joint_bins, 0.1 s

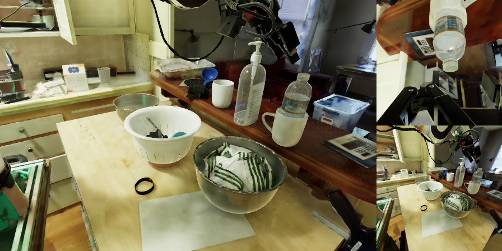R joints -8 9 -8 -103 3 154 -1, 733 -208 408, 64 -18 -74, 29 96 1, 59. Camera 278 -590 494, 40 79 -47, 90 -43 4

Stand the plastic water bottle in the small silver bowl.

128 128 128 128 128 128 128 174
